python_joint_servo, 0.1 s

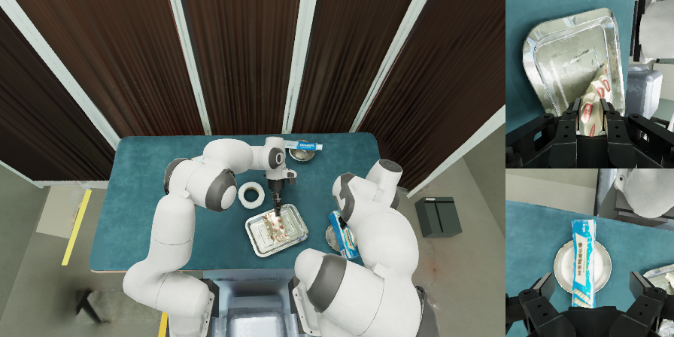R joints -31 -30 -2 -165 -5 120 97, 212 -399 175, -26 10 -96, -13 98 13, 85. L joints -20 43 -18 -100 -17 99 16, 327 -122 56, -77 -1 -64, -64 -1 77, 22. Camera -91 -10 1191, 49 -1 -87, -4 -100 -1
right.servo_j([-0.548, -0.516, -0.028, -2.882, -0.079, 2.088, 1.690])
right.gripper.move(0.085)
left.servo_j([-0.354, 0.747, -0.309, -1.749, -0.296, 1.733, 0.278])
left.gripper.move(0.022)

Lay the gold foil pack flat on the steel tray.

right.servo_j([-0.546, -0.506, -0.028, -2.883, -0.078, 2.092, 1.690])
left.servo_j([-0.351, 0.735, -0.306, -1.746, -0.295, 1.719, 0.277])
left.gripper.move(0.039)
